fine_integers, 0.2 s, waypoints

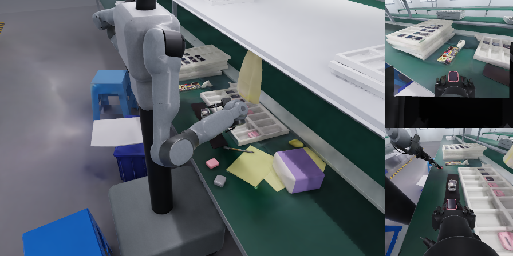R 279 -41 44, 2 71 -71, 100 -4 -1, 42. L 196 369 16, 64 30 -71, 42 -91 0, 65. Camera -251 -1084 878, 30 75 -59, 93 -37 0
27924,-4087,4351,-17970,-17268,-7382,4165,19630,36865,1611,-26920,-5972,-11179,6528

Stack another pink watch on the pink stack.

27929,-3763,3753,-17961,-17219,-7420,2492,19611,36830,1559,-26998,-6032,-11138,2550
